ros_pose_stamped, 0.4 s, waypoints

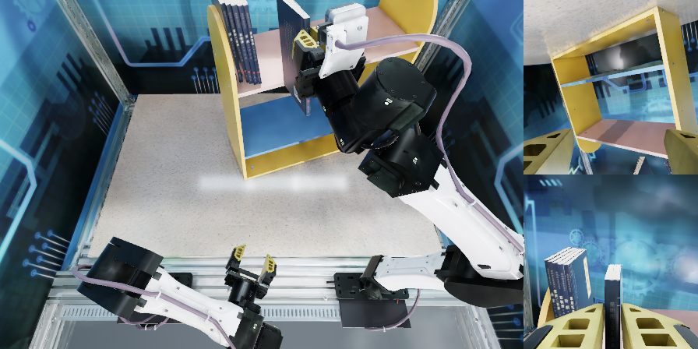R 285 -72 589, 93 32 19, 31 -95 8, 9. L 57 20 155, 93 -25 -29, 32 92 24, 60. Camera -114 0 849, 50 0 -86, 0 -100 -1
right_pose: {position: {x: 0.2847, y: -0.0716, z: 0.5891}, orientation: {x: -0.622, y: -0.131, z: -0.765, w: 0.099}}
right_gripper: {position: 0.0093}
left_pose: {position: {x: 0.0573, y: 0.0199, z: 0.1547}, orientation: {x: 0.205, y: 0.776, z: -0.001, w: 0.597}}
left_gripper: {position: 0.0597}

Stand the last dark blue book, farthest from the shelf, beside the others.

right_pose: {position: {x: 0.3036, y: -0.0636, z: 0.6245}, orientation: {x: -0.535, y: -0.127, z: -0.827, w: 0.116}}
right_gripper: {position: 0.0000}
left_pose: {position: {x: 0.0573, y: 0.0201, z: 0.1547}, orientation: {x: 0.205, y: 0.775, z: 0.000, w: 0.597}}
left_gripper: {position: 0.0595}
